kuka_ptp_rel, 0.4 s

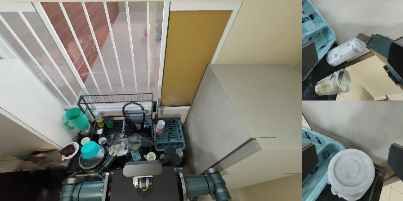R joints -102 94 40 -106 107 -112 -91, 296 -320 350, 40 -75 -52, -88 -47 0, 80. L joints -97 -98 131 -91 -67 57 12, 385 -102 378, -5 -98 -19, -57 -13 81, 79. Camera -73 -21 1544, 65 -4 -76, -6 -100 1

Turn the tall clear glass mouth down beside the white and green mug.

L: PTP_REL {A1 -2.25, A2 2.14, A3 5.45, A4 0.37, A5 0.74, A6 -2.51, A7 2.56}
L: GRIP(79.8)
